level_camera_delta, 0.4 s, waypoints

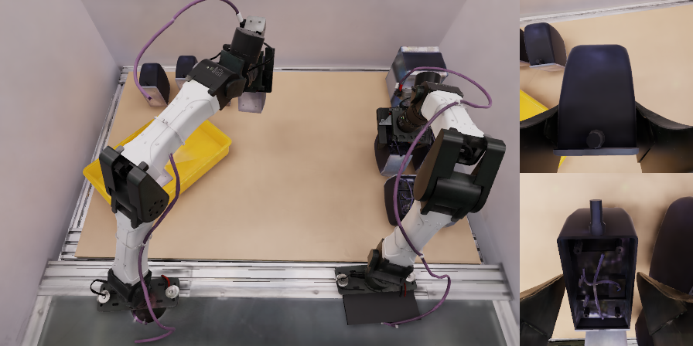R 385 754 495, 1 96 29, 100 0 -3, 85. L -25 581 592, 16 53 83, 98 -4 -17, 62. Camera 842, -1 88 47, 100 1 0

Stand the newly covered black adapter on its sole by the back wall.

R500500500500500500499 L502463604534492493478
